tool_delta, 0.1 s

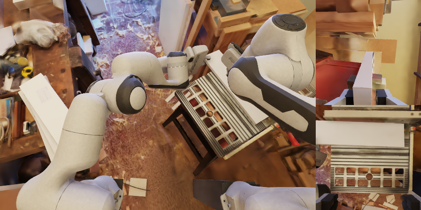R 288 586 318, 1 100 -1, 52 -1 -86, 77. L 267 832 595, 96 15 23, 14 -99 9, 21. Camera 852, 0 93 37, 100 0 0

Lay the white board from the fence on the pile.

R500500500500500500501 L502503503500499501479
